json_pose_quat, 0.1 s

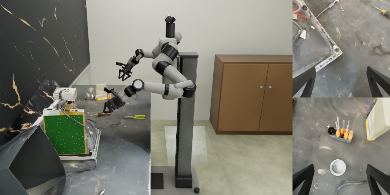R 406 -317 198, 53 30 -80, 48 -88 -1, 75. L 393 345 201, 63 -37 -68, -49 -87 2, 75. Base. Camera 97 1886 842, 4 -94 -34, -100 -5 0
{"right": {"position": [0.406, -0.317, 0.198], "rotation": [0.084, -0.919, -0.231, -0.309], "gripper": 0.075}, "left": {"position": [0.393, 0.345, 0.201], "rotation": [0.111, 0.887, -0.229, 0.386], "gripper": 0.075}, "base": [0.000, 0.000, 0.000]}

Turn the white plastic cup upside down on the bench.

{"right": {"position": [0.403, -0.316, 0.183], "rotation": [0.103, -0.906, -0.271, -0.308]}, "left": {"position": [0.399, 0.318, 0.200], "rotation": [0.143, 0.868, -0.252, 0.404]}}
